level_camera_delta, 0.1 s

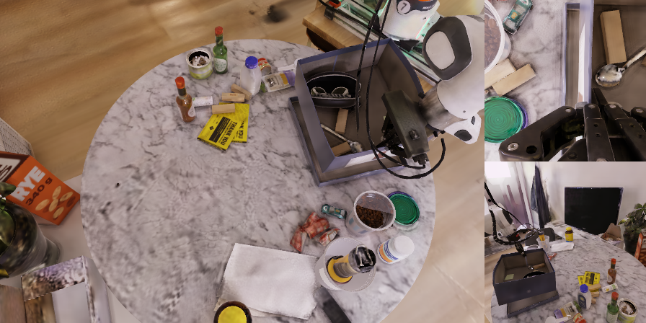R 354 691 395, -26 96 6, -22 -12 97, 4. Camera 857, 0 89 46, 100 0 0

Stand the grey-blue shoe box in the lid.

R500501497500500500496
